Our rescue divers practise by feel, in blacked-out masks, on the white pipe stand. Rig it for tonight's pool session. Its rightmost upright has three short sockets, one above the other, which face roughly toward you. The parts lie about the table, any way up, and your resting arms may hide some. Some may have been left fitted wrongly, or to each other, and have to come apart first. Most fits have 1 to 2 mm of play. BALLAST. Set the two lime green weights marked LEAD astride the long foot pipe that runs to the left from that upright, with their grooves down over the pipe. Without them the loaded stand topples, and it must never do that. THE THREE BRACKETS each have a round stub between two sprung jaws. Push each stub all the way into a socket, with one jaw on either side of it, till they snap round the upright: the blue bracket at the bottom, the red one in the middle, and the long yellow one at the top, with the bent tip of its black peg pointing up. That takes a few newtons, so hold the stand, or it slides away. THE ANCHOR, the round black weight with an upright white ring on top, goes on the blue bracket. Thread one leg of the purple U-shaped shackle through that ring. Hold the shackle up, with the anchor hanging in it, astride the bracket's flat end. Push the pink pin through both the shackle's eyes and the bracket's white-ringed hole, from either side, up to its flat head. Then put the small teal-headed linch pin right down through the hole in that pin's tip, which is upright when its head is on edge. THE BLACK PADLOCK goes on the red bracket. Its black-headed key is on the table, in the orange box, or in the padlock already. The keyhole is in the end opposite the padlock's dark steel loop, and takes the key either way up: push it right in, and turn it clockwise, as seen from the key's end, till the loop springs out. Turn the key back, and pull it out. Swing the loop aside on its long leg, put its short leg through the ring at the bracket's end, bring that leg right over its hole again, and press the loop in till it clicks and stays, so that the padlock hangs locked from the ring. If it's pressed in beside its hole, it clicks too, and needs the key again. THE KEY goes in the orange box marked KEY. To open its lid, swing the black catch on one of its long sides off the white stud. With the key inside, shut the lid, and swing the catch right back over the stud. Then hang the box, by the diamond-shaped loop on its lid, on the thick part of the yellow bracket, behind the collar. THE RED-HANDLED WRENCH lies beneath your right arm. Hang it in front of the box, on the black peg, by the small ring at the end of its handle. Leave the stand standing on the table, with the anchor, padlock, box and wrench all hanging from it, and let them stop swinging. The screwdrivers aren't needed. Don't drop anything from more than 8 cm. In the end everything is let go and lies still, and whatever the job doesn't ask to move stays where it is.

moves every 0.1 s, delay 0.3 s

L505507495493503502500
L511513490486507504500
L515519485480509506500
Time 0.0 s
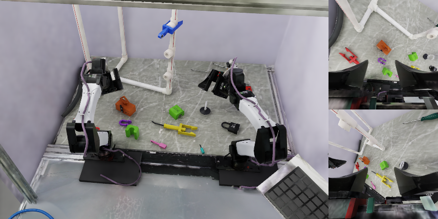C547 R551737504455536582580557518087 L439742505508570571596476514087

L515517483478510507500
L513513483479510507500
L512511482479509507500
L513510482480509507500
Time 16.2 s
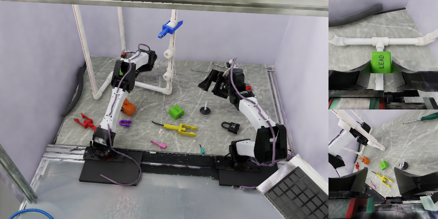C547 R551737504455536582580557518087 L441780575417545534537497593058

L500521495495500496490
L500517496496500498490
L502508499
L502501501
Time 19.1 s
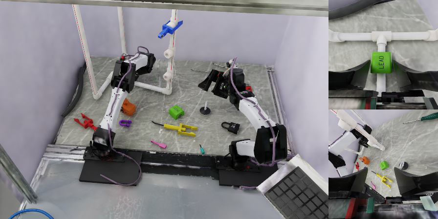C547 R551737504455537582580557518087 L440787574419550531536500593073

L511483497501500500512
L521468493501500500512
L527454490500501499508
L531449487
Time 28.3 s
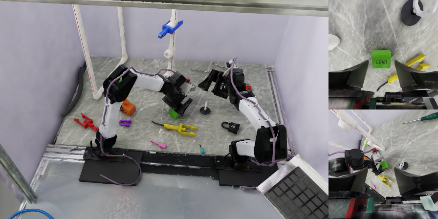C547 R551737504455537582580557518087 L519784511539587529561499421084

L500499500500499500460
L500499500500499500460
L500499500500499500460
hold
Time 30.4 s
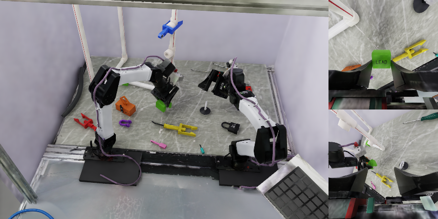C547 R551737504455537582580557518087 L498765509530591529572499430056

L466463521507493494490
L473464519508495494490
L478464526509495494490
L483466533509495494490
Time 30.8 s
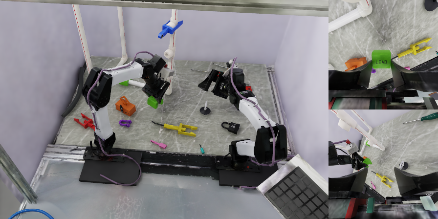C547 R551737504455537582580557518087 L488762512526592530578498437056

L482466543509493494490
L488465541509495494490
L494468548510496494490
L497473550510497495490
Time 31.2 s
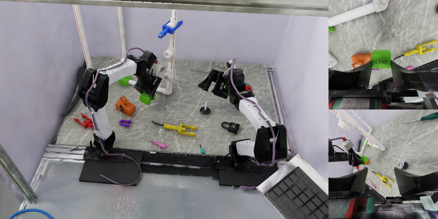C547 R551737504455537582580557518087 L479760516523592532584499445056

L495475556509496495490
L496475548509498495490
L496475550510498495490
L497476551511499495490
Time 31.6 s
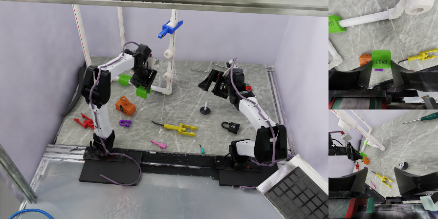C547 R551737504455537582580557518087 L475759527520592535588499452056

L498478558511498494490
L498477551511499494490
L496480551512499495490
L497480553512499495490
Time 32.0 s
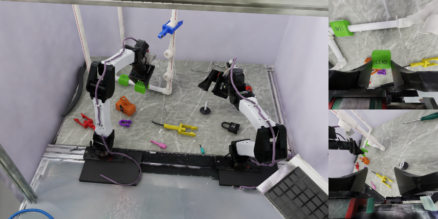C547 R551737504455537582580557518087 L472761537518592535590499457056

L497481560513499495490
L498478554513500494490
L496484551513500495490
L496485547513500495490
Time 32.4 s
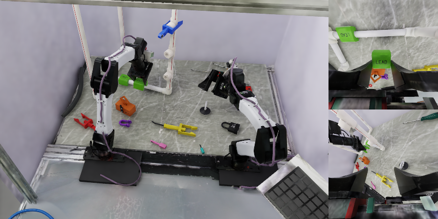C547 R551737504455537582580557518087 L470765547515592535592499462056

L499485549514500495490
L500483547514501494490
L501482540515501494490
L502479533515502494490
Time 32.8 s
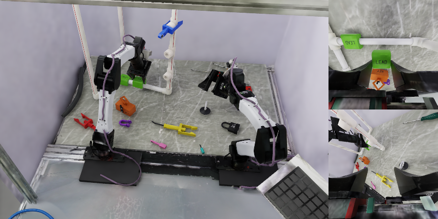C547 R551737504455537582580557518087 L468771555514593534594499465056

L503478529515503495490
L503481526514503495490
L502485522512503496490
L501487520510503496490
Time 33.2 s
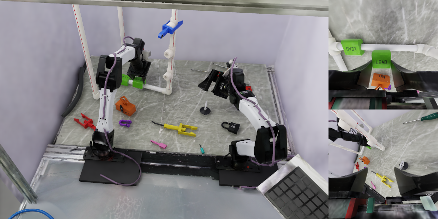C547 R551737504455537582580557518087 L467775559514592537594499467056

L501486520510503496490
L502486522511503496490
L502487521511503496490
L501485520511503496490
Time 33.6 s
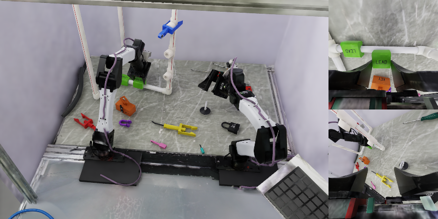C547 R551737504455537582580557518087 L467777560514592537594499467056

L501485518509503496490
L500484516508503497490
L500484515508503497490
L500484515508503497490
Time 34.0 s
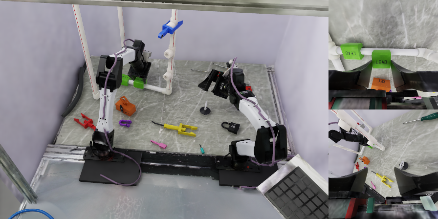C547 R551737504455537582580557518087 L468777561515590540594499466056

L500484515508503497490
L500484514507502497490
L500485513507502497490
L501486511506501498490
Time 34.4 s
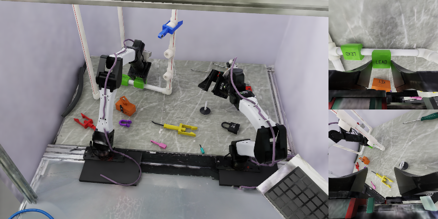C547 R551737504455537582580557518087 L468777562516590540594499465056

L503487508505501498490
L504488505504500499490
L503489503503500499490
L502489502
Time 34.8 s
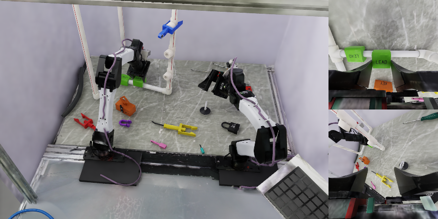C547 R551737504455537582580557518087 L467777564517589543593499464056

L502490502
L502490502
L502490502
L502490502
L502491502
L502491502
L502494502
L501496501
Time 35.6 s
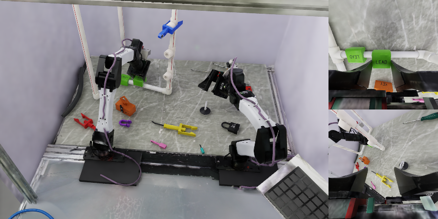C547 R551737504455537582580557518087 L467776565518588544593499464056

hold
L499502499
L499502499
L499502499
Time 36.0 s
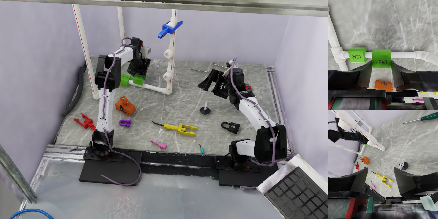C547 R551737504455537582580557518087 L467774565518587546593499464056

L499502499
L499502499
L500502499
L500502499
L499502499
L499502499
L501510499498500501490
L504516499497500501490
L503518499496500501490
L503522499496500501490
L502525499497500501490
L501528499496499501490
L501528500496499501490
L501532499496499501490
L500535498496500502490
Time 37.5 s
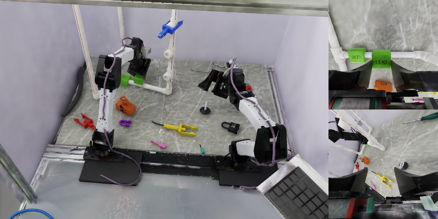C547 R551737504455537582580557518087 L468774565519587546593499464056

L500538498496500502490
L500541497495500502490
L500540495494500502490
L499539495494500502490
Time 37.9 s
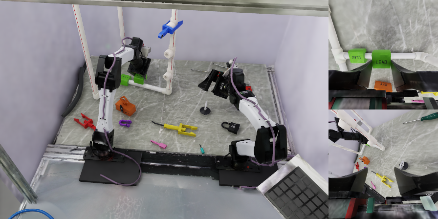C547 R551737504455537582580557518087 L468773567519586547593499464056

L499537494494500502490
L499536494494500502490
L499536494494500502490
L499536494494500502490
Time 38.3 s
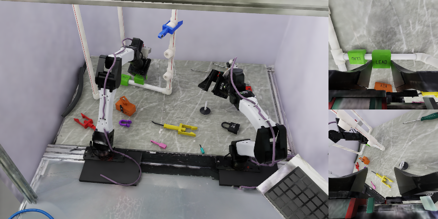C547 R551737504455537582580557518087 L468775567519586548593499464056

L499533494494500502490
L499524494495500502490
L499511497
hold
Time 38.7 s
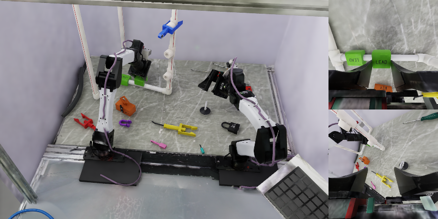C547 R551737504455537582580557518087 L468781566518588545593499464056

hold
hold
hold
hold
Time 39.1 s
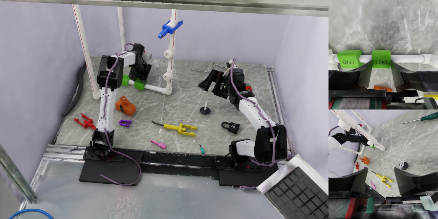C547 R551737504455537582580557518087 L468784565517588543593499464056

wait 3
L500499499500500500516
L500499499500500500516
L500499499500500500515
L499501495
L498502492496500501500
L498502492496500501500
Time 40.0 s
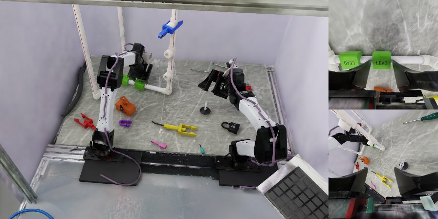C547 R551737504455537582580557518087 L469783567518587546593500464070

L498503492496500501500
L498502493497500500500
L499501495
L499501497
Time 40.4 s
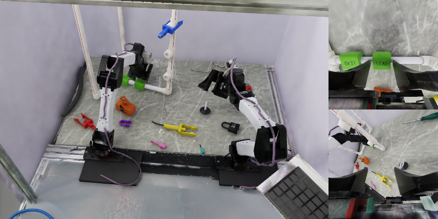C547 R551737504455537582580557518087 L468783567518587545593500464070

L500501497
L500502498
L500502498
L500502499
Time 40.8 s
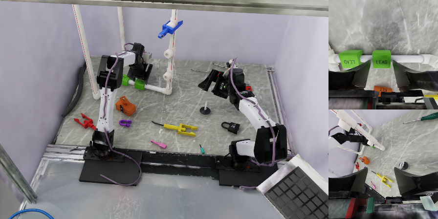C547 R551737504455537582580557518087 L468783566517588544593500464070

L500502499
L501502499
hold
hold
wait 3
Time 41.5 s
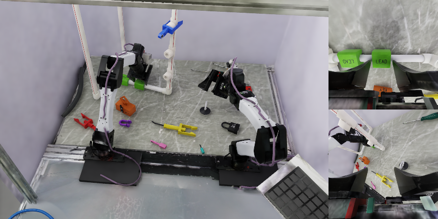C547 R551737504455537582580557518087 L468784565517588543593499464070

R489487502501504507461 L499478496
R478475504502507513461 L496456491501500498500
R470463507503511519472 L500440492505499492500
R467453510504514522500 L506431498511499486500
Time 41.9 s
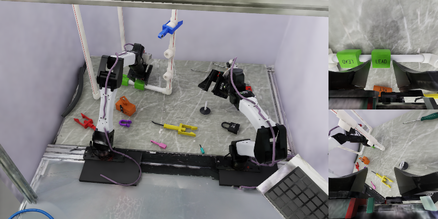C547 R551737504455537582580558518076 L468783565518588543593499464070

R471447515505517524500 L511435505515499481500
R474444517506519525500 L512448508515499479500
R476445517506520526500 L512460509514500478500
R476445516505520526500 L514463512514501478500
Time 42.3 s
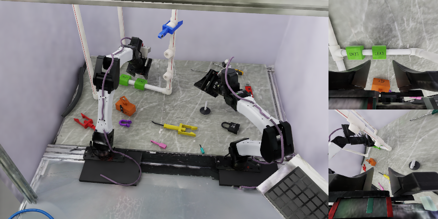C547 R539730503455530584571569513048 L471764562526582550593493463070

R476444516505520527500 L515459513516502477500
R477443516506520527500 L516452514519503477500
R477444515506520528500 L516447513521505476500
R477444514505520528500 L516444512522506477500
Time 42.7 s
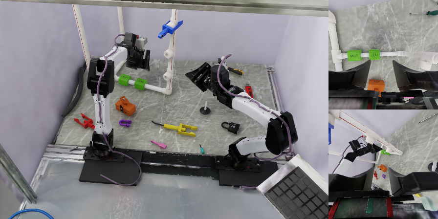C547 R528718506461520590557582507048 L474753562541570559590479462070

R477444513505520528500 L516444511522507477500
R478444512505520528500 L516445509522508478500
R479446511505520528500 L516446506522510479500
R479449510504519527500 L515446503523511480500
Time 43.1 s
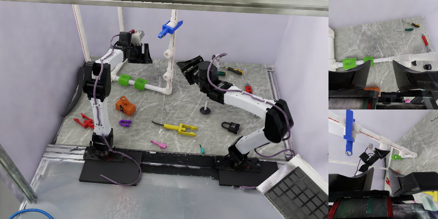C547 R517706509471510595539592503048 L479739563557548567582467453070

R479450510504519527500 L514447499523512481500
R479451510503518527500 L513447496524513482500
R487462521502515521500 L511452495523513485500
R495473532501511515500 L509456494522513487500
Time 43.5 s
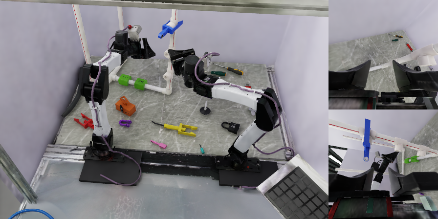C547 R507692512484500599517599502048 L485726562570525567570462440070

R501484538501508510500 L507463494520511489500
R504491528500505506500 L507467491520513490500
R502496515500503503500 L508468488521514490500
R499497503 L508472485523515491500
